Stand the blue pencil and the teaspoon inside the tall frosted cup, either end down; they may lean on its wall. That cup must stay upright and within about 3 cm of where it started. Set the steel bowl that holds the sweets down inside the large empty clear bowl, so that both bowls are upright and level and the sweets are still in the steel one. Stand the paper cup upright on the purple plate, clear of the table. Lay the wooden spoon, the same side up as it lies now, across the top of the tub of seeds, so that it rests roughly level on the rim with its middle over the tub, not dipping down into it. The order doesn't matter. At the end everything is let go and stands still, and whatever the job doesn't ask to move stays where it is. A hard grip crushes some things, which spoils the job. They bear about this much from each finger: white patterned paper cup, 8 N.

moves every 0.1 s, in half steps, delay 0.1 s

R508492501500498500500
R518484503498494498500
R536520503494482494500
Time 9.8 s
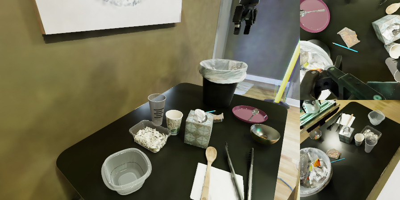C527 R600524441494600495421492439088e651449335

R555556506491470491500
R569604509487454483500
R577642509484440477500
R575662511484428471500
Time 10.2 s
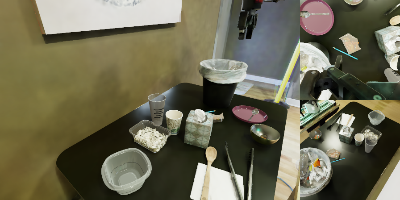C527 R607531441500599489431492428088e650449337

R569670513486422469500
R565668513490418467460
R563662514492416467460
R559656512496414466460
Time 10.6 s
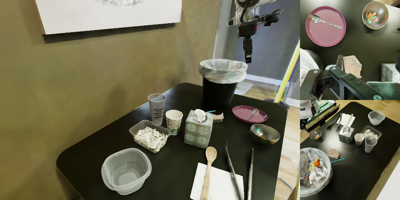C527 R617556443521597485461495408080e643451346

R555652510498412466460
R553650510502412466469
R551652508504412468478
R551656506508412469487
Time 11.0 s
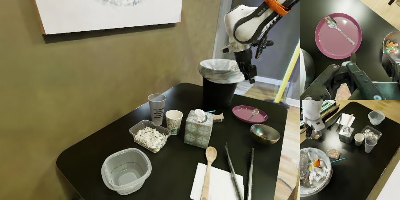C527 R627580445544590498502497400042e636453354

R550660504508412469500
R552662502512420473500
R548660503514428477500
R532618502509452487500
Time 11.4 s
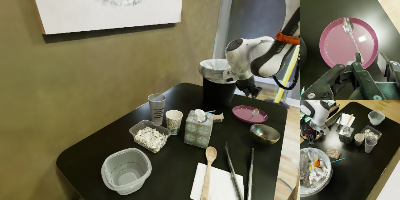C527 R635603447554580526545498411034e630459362

R524608502509462489500
R521600513511464491500
R513590519512468493500
R511584517510474495500
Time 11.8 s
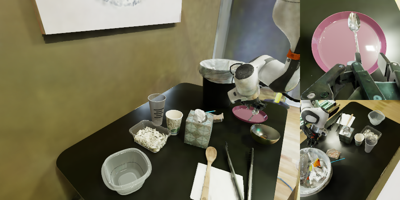C527 R641620445552575542564498423034e621467372

R503558518506484500500
R497532516504492502500
R491512515
R491502513
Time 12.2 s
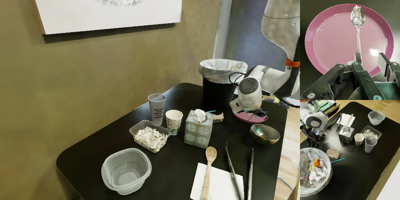C527 R643629446551572547570497429034e615474378

R491498511
R493498509
R496500506
hold
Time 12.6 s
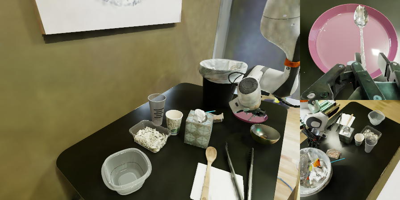C527 R642629447549572548571499429034e615475378

hold
hold
hold
R502516502
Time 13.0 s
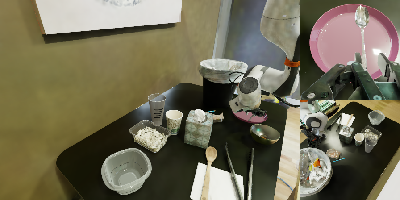C527 R642629447549573548571499429034e614475378

R502532506
R505540508
R505544508
R503540508
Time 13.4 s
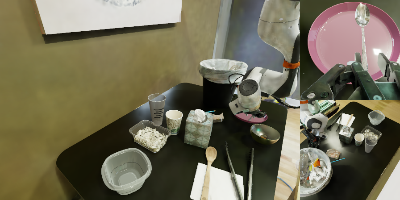C527 R643632448549572549571499429034e613477380

R500536506
R496528504
R496524504
R496520502
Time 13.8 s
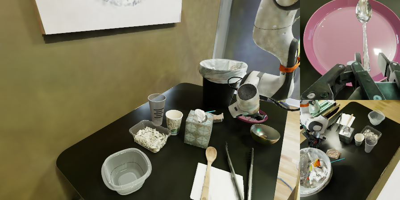C527 R643636449550572549571499430034e611482382

R498518502
R498516502
R498516500
R498512500
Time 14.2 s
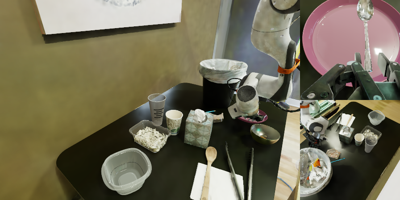C527 R643638449550572549571499430034e610483383

R498510498
R498508498
R498506498
R498506498
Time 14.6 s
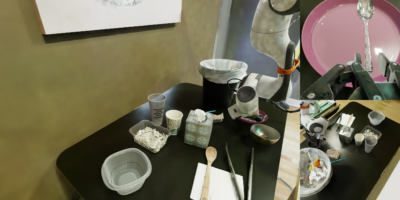C527 R643638449550572549571499430034e610484384

R496506498
R498504498
R498504498
R498504498
R498504498498500502465
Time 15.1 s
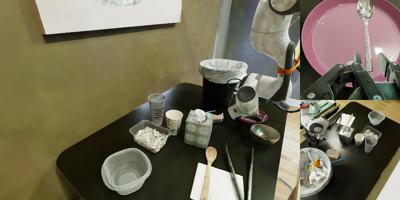C527 R643639450549572549571499430034e610484384

R498504498498500502465
R498504496498500502468
R503506492498502500478
R503506490498502500488
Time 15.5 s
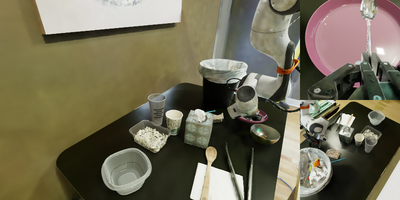C527 R643638451549572550571500430011e610484384

R501506490498502500490
R501484490498502500491
R501462490498502500491
R483426487496506502491
R463390483494510504491
R422364476491518509491
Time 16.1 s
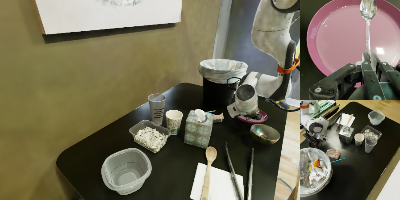C527 R642636451549572548570500429009e611481382

R389352466487524511491
R364356456485528513491
R358366448483528513491
R359376442481528513491
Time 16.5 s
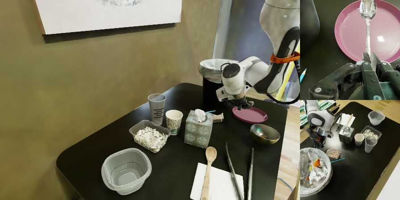C527 R623618451549578539559503420009e617469372

R366382443479526516491
R366384453477520518491
R365384464474514522491
R366384472464500531491
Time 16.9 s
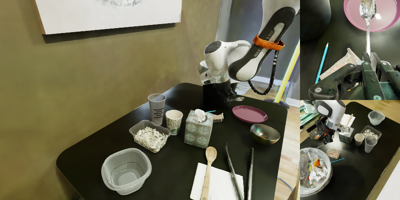C527 R600602446543586527547503412009e621461362

R364384476457488539491
R362386478449478550491
R360388476446472556491
R352394473444468558491
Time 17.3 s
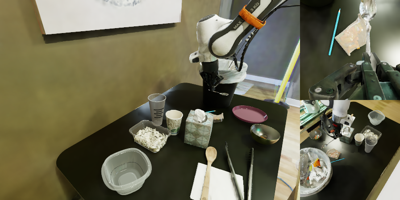C527 R577586445522597511550499413009e625458358

R343400469442464558491
R333408468444462554491
R324416473448462552491
R314428477453462547491
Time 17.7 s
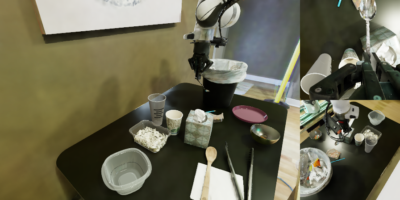C527 R555569443493599488562494421009e625459360

R308436480457462543491
R306442482463462539491
R304444484467464536491
R317462487470466534491
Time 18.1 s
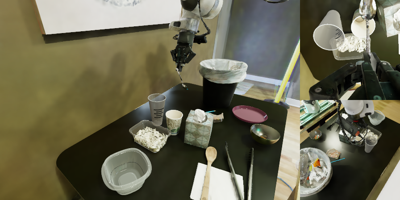C527 R530559441478593469573495432009e619467370

R329480488472468532491
R371510489478472526491
R407532489481478519491
R443528486487482513491
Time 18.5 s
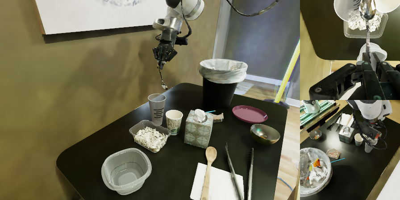C527 R509557441471586459580498440009e610480380

R463512483489484511491
R474492478491486509491
R480482473493488509491
R482480471493488509491
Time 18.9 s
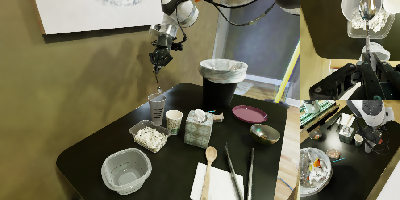C527 R505562443470585456581498441009e606487384

R484484469493488509491
R486490475494490506491
R493496484496494504491
R497502492
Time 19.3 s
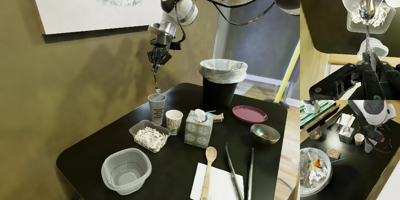C527 R503560439470583453583499445009e606488384

hold
hold
hold
hold
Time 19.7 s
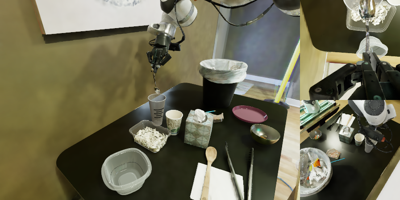C527 R503560439469582452584500446009e606488384

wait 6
R500518500
R500540502
R500576504
R500610506
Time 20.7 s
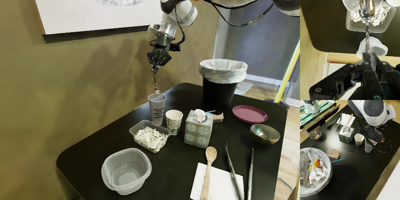C527 R503562439470582452584499446009e606489384

R498640506
R498658504
R498658502
R496650502
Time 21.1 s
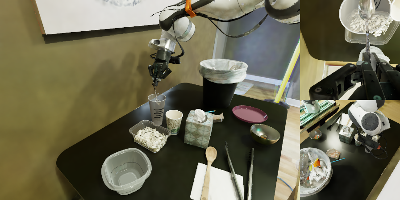C527 R504581440470582451584498446009e604494387

R496622502
R494600502
R492568503
R490544503
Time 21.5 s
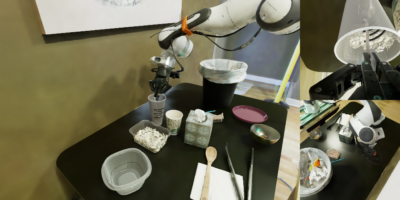C527 R505599440470582451584498446009e602502389

R488526503
R488516503
R488510503
R488508503
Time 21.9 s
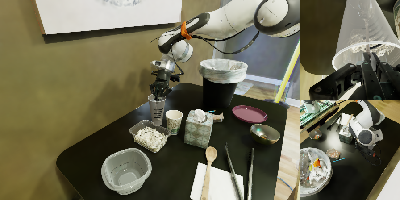C527 R505603440470582451584498446009e602504390

R488508503
R488508503
R490508501504500502514
R492506499502500500510
R496504498500500500510
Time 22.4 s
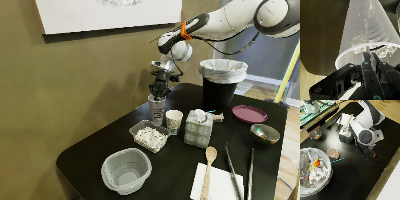C527 R504604440470582452584499445010e601504390

R500500500500500500508
hold
hold
hold
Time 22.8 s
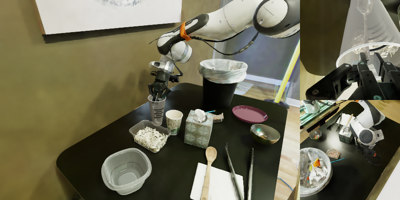C527 R504604440469582452584500445019e601504389

hold
R504476506
R507454510
R514422497511502491500
R523396480521502482500
R529408436542506465500
R537434399561512450500
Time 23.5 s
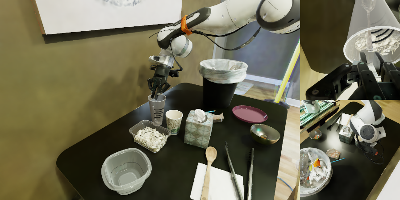C527 R503596442470585457584502445019e601498386

R541464371574514441540
R550482358580514436540
R559500367580516438540
R566512385578518440540
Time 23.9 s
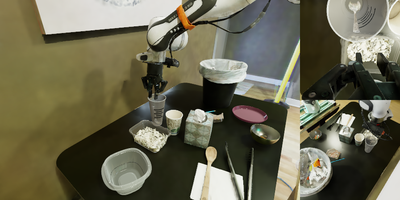C527 R502591426496600492582499442035e596481367

R570536415578518442540
R568558439578518442539
R566574471570516445530
R558584500567516449522
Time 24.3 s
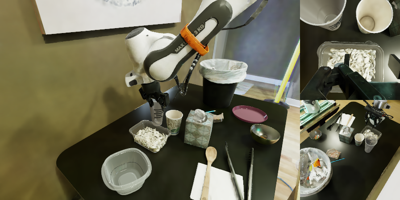C527 R509597410526592528578497437070e589479348

R544578527555514458513
R529566542548512465500
R513536539534508477500
R502510532523506488500
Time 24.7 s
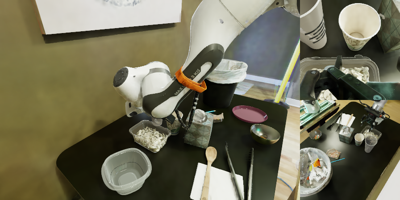C527 R517610409546576546574496433088e579490341

R498490522516504495500
R497480516514504497500
R501478512512504497500
R503482510512504497500
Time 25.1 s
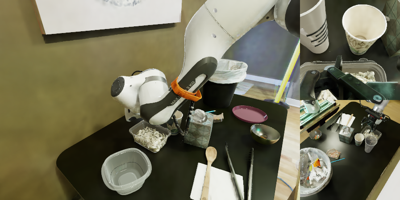C527 R516612412548573549574497433088e576495340

R504490506508504497500
R502496504506502500500
hold
hold
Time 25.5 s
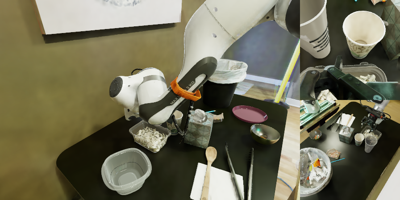C527 R516610413549570551573499431088e576495340

hold
hold
hold
R513518515
R528538530
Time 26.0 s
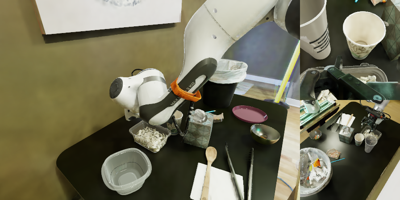C527 R517610413550570552573500431088e575495340

R541558543
R548572551
R546572549
R543566545
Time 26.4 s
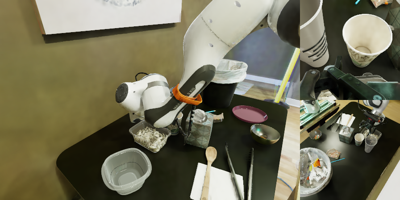C527 R522617419551568553572499431088e575498342

R534554534496498504500
R528544526496498504500
R521536519496498504500
R517528513496498504500
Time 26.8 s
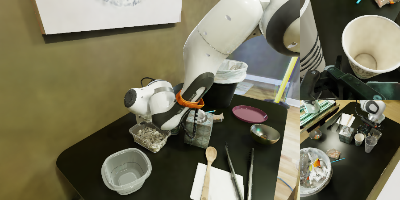C527 R527624425551568553572499431088e574501345

R513522507496498506500
R510518505496498506500
R508514501496498506500
R506512500496500504500
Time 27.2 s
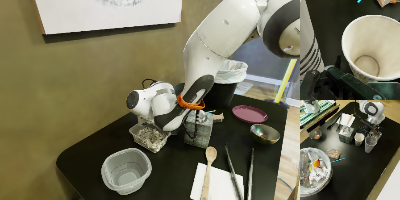C527 R528626427551568553572499431088e574502346

R506512498494500504500
R504510498494500504500
R504510498494500504500
R504510498494500504500
R504510496496498504500
R504508494
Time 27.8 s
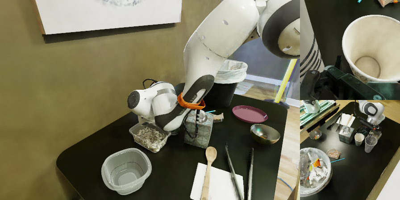C527 R529627428551568553572499431088e574502346

R503504492
R501498492
R500494494
R500492496
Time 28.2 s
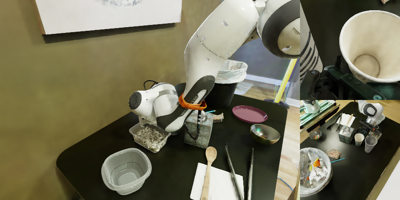C527 R529629427550569552573499432088e574502347

R502492500
R502494500
hold
hold
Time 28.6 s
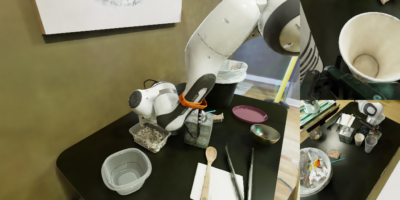C527 R529627427549570552573499432088e574501347

hold
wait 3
R500500502500500500490
R500500502500500500490
R500500502500500500493
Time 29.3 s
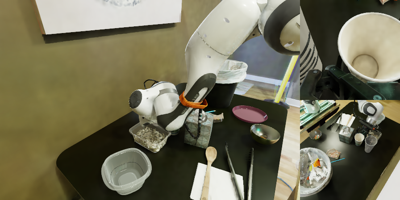C527 R529627427549570552573499431081e574501347

hold
R500496504
R502492506
R505488508
R509482509
R506464504
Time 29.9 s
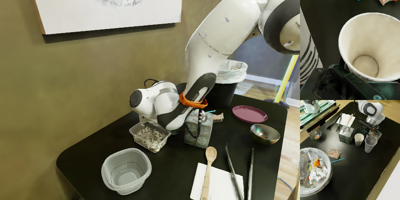C527 R530627427549570552573500431078e575500347

R504446496502500498500
R495416480515504491500
R488390469529510482500
R481376455548516470500
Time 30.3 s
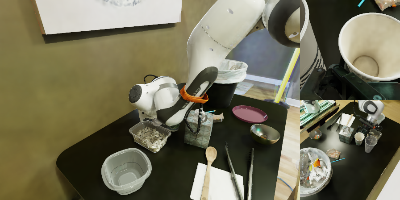C527 R529620427550568553572501431078e575498346

R468372450563518461500
R484366467569518455500
R501366488573516453500
R540370521563512459500
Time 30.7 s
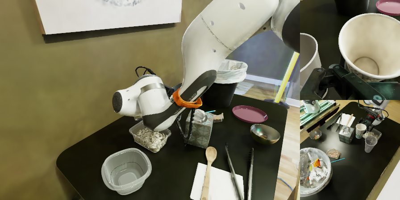C527 R529599420565542563566508426078e573499336

R569372545552510466500
R600380557536506477500
R626386557525504486500
R654414545512500499500
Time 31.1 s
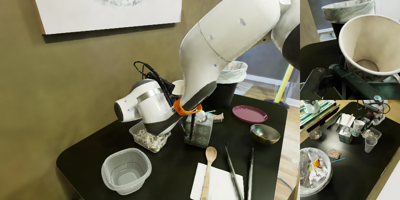C527 R539582428572514568566516426078e572501332

R671442532499496512500
R682486515484490527500
R687518501473486538500
R686546491465484545500
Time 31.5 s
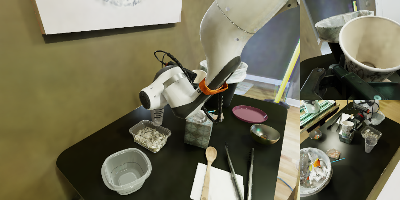C527 R561575438571514569566520428078e581485333

R683560485461484549500
R680566491459484545500
R675566502459484541500
R670560516458484533500
